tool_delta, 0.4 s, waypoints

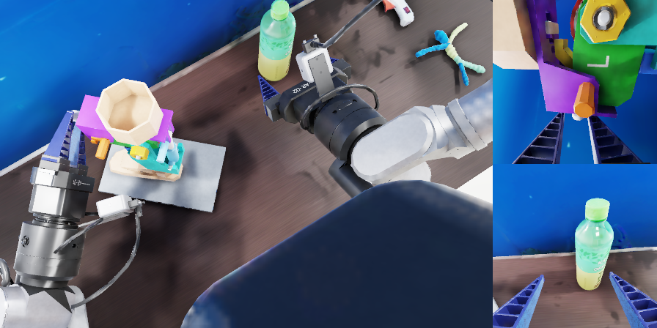R 65 737 401, -49 38 79, 85 0 52, 91. L -256 658 269, 19 -18 97, 7 98 16, 33. Camera 878, 0 96 29, 100 0 0

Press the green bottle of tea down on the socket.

R472523515500505500499 L501501506500499500501
